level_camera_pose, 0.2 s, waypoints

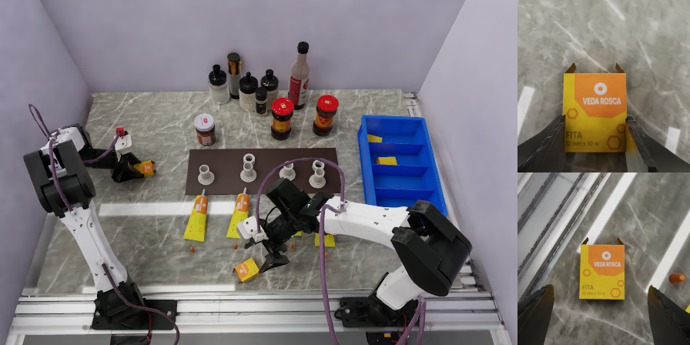R -11 875 298, -74 51 -43, -51 -1 86, 67. L -360 934 598, 83 50 25, 29 0 -96, 42. Camera 957, 0 85 53, 100 0 0
R497719325426551457449499586067 L410733399583550525529500404042

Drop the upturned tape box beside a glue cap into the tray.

R497719324426551457449499586068 L410733400583550525529501404000
